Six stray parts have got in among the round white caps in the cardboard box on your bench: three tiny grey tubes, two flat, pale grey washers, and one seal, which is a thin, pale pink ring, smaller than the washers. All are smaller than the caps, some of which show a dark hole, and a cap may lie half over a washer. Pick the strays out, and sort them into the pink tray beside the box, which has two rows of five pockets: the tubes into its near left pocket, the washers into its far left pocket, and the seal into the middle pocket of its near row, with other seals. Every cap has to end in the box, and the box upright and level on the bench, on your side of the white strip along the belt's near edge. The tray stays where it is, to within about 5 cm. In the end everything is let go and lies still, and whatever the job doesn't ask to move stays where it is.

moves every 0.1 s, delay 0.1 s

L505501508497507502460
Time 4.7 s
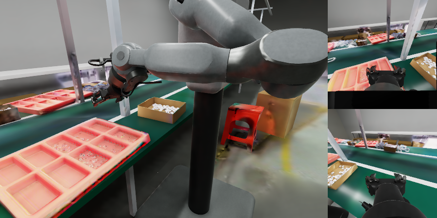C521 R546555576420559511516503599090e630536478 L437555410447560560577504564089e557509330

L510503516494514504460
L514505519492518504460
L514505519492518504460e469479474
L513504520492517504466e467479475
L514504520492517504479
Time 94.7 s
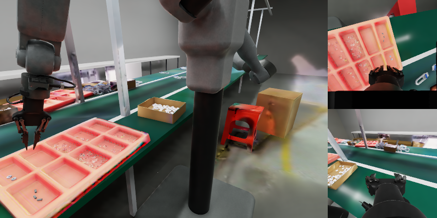C521 R546555576420559511516503599090e630536478 L392576367473596489426472439017e452427355

L523493531502498498500
L524495531502498498500
L524496530501498498500
L525497532501498498500
L524497531501498498500
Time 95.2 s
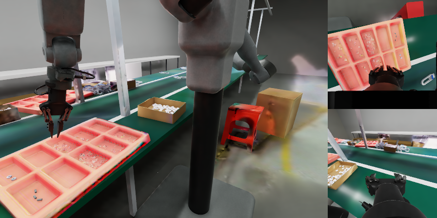C521 R546555576420559511516503599090e630536478 L404574381476597490428475435017e453424356

L525499530501498498500
L525499529501498498500
L525500530501498498500
L525500530501498498500
L525500530501498498500
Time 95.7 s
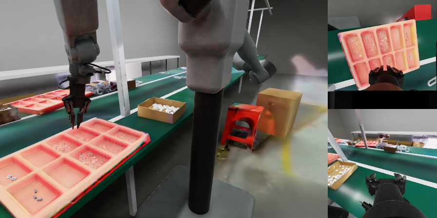C521 R546555576420559511516503599090e630536478 L415573396479597490432478430017e451424359

L525500530501498498500
L524501530501498498500
L525501529501498498500
L525500529501498498500
L525500529501498498500
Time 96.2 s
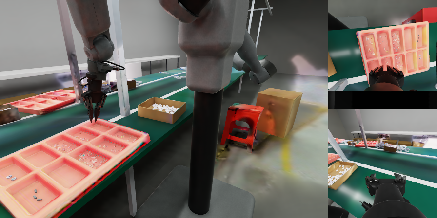C521 R546555576420559511516503599090e630536478 L426573410483598491435482426017e447426366

L524500530501499499500
L524500529501499499500e491507516
L525500529501498498500e491508517
L525501529501498498500
L524500529501498498500
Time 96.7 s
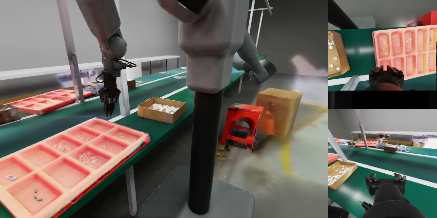C521 R546555576420559511516503599090e630536478 L438573425485599492439485423017e442428375

L525500528501498498500
L524500529501498498500
L525501528501498498500
L523500528501498499500
L523500528501498498500
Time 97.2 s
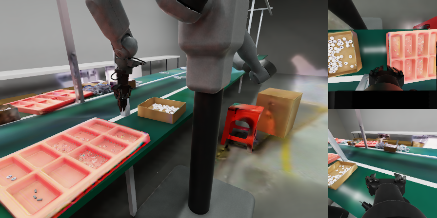C521 R546555576420559511516503599090e630536478 L449573439488599494443488419017e438431388

L524500529501498498500
L522500529501498499500
L522500529501498499500e496512525
L522501528501498499500e496513523
L523501529501498498500
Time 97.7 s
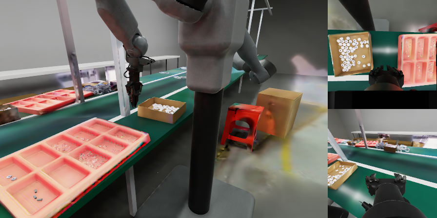C521 R546555576420559511516503599090e630536478 L461573454491599495446491416017e437435402

L522500529501498498500
L521500530501497499500
L522500529501497499500
L522500529501498498500
L522500528501497498500
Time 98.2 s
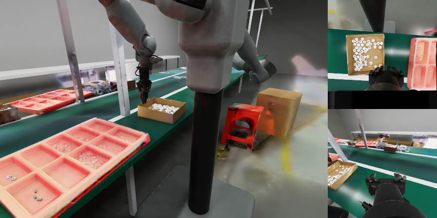C521 R546555576420559511516503599090e630536478 L473573468495600497450494413017e437441415

L521500529501497499500e501519521
L522500529501498499500e500523520
L524502530501497498500
L523502529501497498500
L513501517
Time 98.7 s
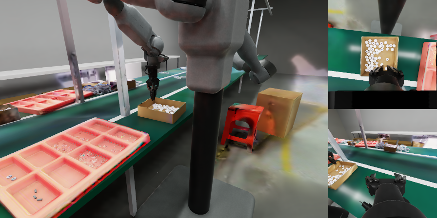C521 R546555576420559511516503599090e630536478 L484573483497600498455497411017e438449426

L509507512501499500500e499523506
L510513511500498499500e498530506
L513514512500498498500
L506507508
L503508503e498517499
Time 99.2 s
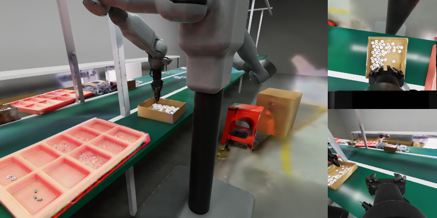C521 R546555576420559511516503599090e630536478 L489578489499600499457499410017e439459431

L501510501e497521495
L502511499
L501508500
L500507500
L500507499e498514496
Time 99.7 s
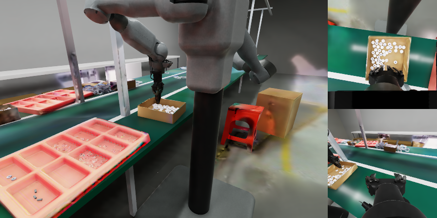C521 R546555576420559511516503599090e630536478 L489582490499600500457499410017e438465431

L500507499e498516495
L502507499
L501505500
L500502500
hold
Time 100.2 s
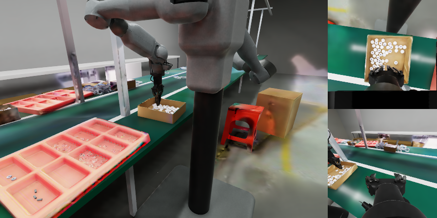C521 R546555576420559511516503599090e630536478 L489584490499600499458499409017e438470430

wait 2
L501503498
L501505497
L501506496
L501504497
L501505498
L501506498
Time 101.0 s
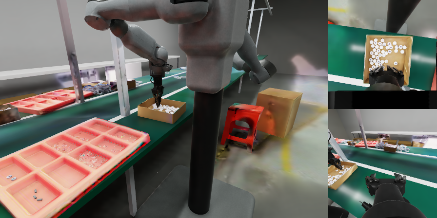C521 R546555576420559511516503599090e630536478 L489586489499600499457499410017e438471430

L500507498e500509498
L500504500e500507497
L500504500
L500504501
L500504500
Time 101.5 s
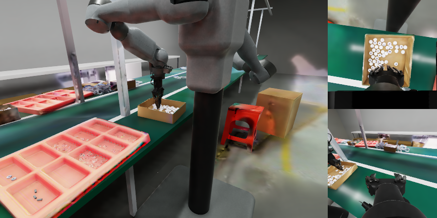C521 R546555576420559511516503599090e630536478 L489589489498600499457499410017e438473430

L500504499
L500504499
L501504499
L501504499
L501504500
